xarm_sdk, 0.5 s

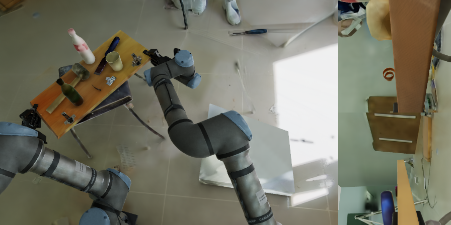R 815 317 442, 42 91 0, -3 1 -100, 18. L 419 767 443, 100 10 0, 0 4 -100, 17. Camera 36 -195 1439, 41 27 -87, 26 -95 -17
right.set_servo_cartesian([815.3, 317.0, 442.4, -90.2, 2.0, -24.8])
right.set_gripper_position(172)
left.set_servo_cartesian([419.3, 767.1, 442.7, -89.8, 2.0, -84.3])
left.set_gripper_position(169)

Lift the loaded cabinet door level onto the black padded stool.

right.set_servo_cartesian([815.9, 316.2, 433.1, -90.3, 2.1, -25.0])
right.set_gripper_position(2)
left.set_servo_cartesian([419.3, 767.1, 435.8, -89.8, 2.0, -84.3])
left.set_gripper_position(1)
